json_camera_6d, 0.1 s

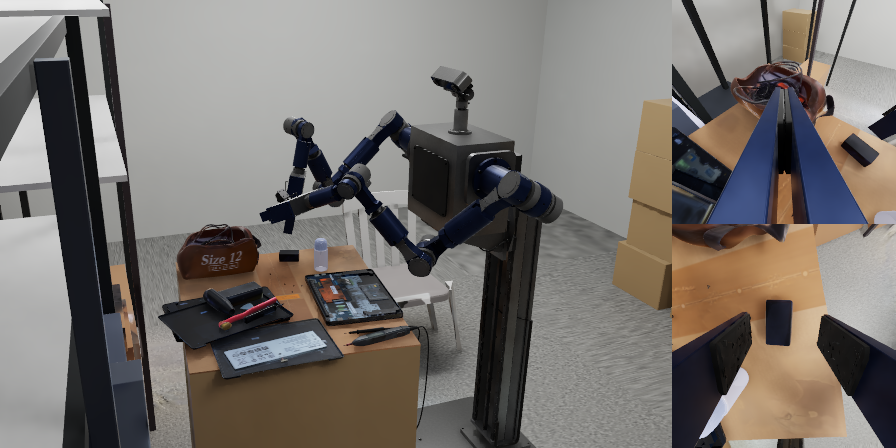R -145 11 2095, -18 96 21, 0 -21 98, 52. L -196 -22 1888, -74 21 64, 59 -28 76, 0. Camera 829, 0 -94 -34
{"right": {"position": [-0.145, 0.011, 2.095], "rotation": [-0.983, -0.178, -0.041, -0.002, -0.211, 0.978], "gripper": 0.052}, "left": {"position": [-0.196, -0.022, 1.888], "rotation": [-0.340, -0.937, -0.081, 0.586, -0.278, 0.761], "gripper": 0.000}}

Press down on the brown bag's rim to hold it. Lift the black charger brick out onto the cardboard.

{"right": {"position": [-0.146, 0.006, 2.095], "rotation": [-0.983, -0.179, -0.042, -0.004, -0.206, 0.979], "gripper": 0.052}, "left": {"position": [-0.196, -0.022, 1.888], "rotation": [-0.340, -0.937, -0.082, 0.587, -0.279, 0.760], "gripper": 0.000}}
